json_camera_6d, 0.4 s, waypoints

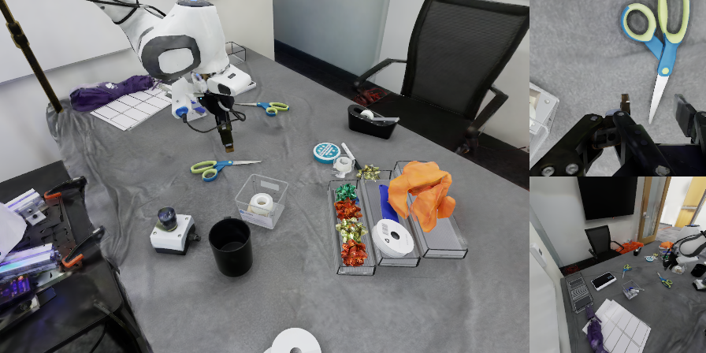R -97 -91 863, 11 71 69, -19 -67 72, 46. Camera 617, -5 -74 -68
{"arm": {"position": [-0.097, -0.091, 0.863], "rotation": [-0.975, 0.213, -0.058, -0.188, -0.668, 0.720], "gripper": 0.046}}

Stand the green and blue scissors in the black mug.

{"arm": {"position": [-0.114, -0.083, 0.915], "rotation": [-0.978, 0.204, 0.042, -0.108, -0.667, 0.738], "gripper": 0.046}}
